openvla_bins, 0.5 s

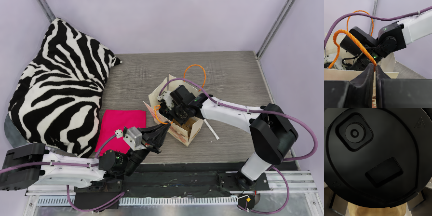R 68 60 862, -37 20 91, 60 -70 40, 80. L 13 56 612, 61 -79 1, 67 51 -54, 3. Camera 856, -3 -50 -87

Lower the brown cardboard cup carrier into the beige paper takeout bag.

127 133 137 127 130 127 203 125 131 126 128 128 128 0
